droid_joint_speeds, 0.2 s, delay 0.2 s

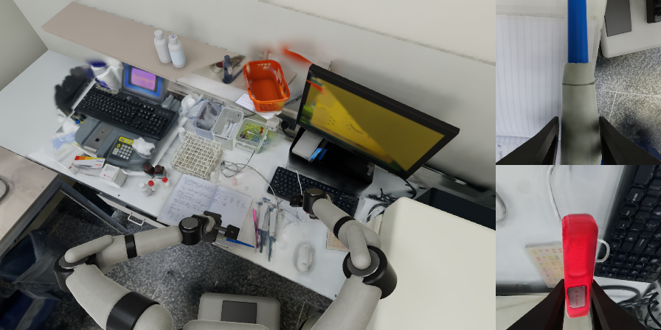R joints -96 34 -113 -80 35 41 -49, 431 -296 118, -4 -29 -96, 97 -23 3, 21. L joints -57 57 -76 -129 -6 49 -60, 340 106 80, -2 -9 -100, -98 21 0, 34. Camera 68 -35 1128, 48 3 -88, 8 -100 1

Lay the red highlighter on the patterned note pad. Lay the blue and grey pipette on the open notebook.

[-0.16, 0.09, -0.24, -0.03, 0.33, 0.10, 0.14, 1.00, 0.00, 0.00, 0.00, 0.00, 0.00, 0.00, 0.00, 1.00]
